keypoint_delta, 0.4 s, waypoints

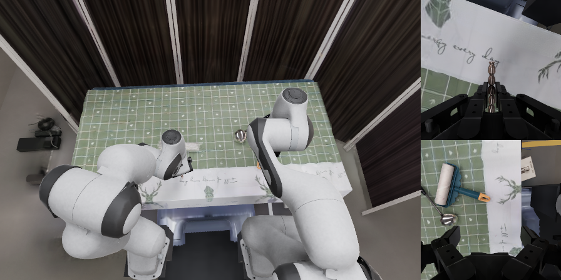R 252 897 447, 2 100 3, -1 3 -100, 85. L -129 1128 426, -1 100 0, -93 -1 -37, 10. Camera 1215, 1 89 46, 100 -1 0

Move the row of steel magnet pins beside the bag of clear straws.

L540471640509501503491500496
